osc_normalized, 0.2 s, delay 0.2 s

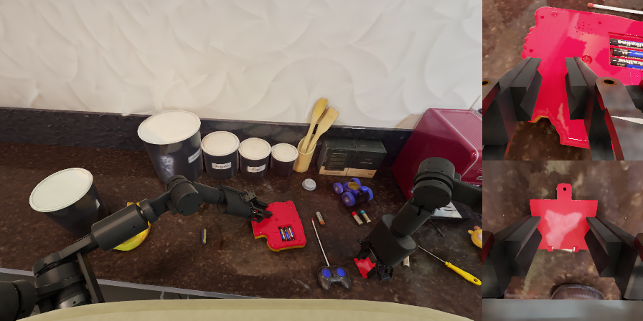R 401 -374 14, 1 0 -100, -99 -16 -1, 41. L 574 -83 48, 24 -72 -65, -95 -31 0, 22. Base. Camera 115 1 710, 73 0 -68, 0 -100 0

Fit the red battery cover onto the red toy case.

[0.001, -0.002, 0.078, 0.001, -0.001, 0.005, 0.05, 0.000, 0.000, 0.000, 0.000, 0.000, 0.000, 0.46, 0.000, 0.000, 0.000]
